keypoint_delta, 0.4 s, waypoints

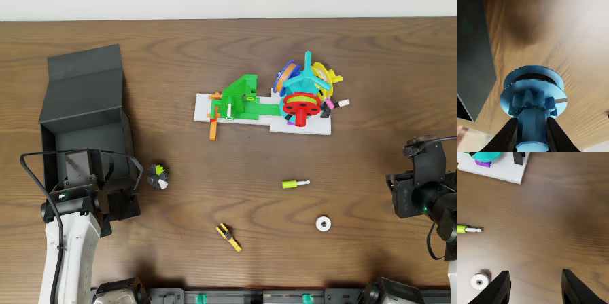R 310 701 191, -11 81 57, 98 0 19, 35. L -314 804 135, -41 91 7, 28 19 -94, 19. Camera 915, -2 94 33, 100 2 0

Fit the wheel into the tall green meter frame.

R500500500495500499504500501 L590502505454445626472434583
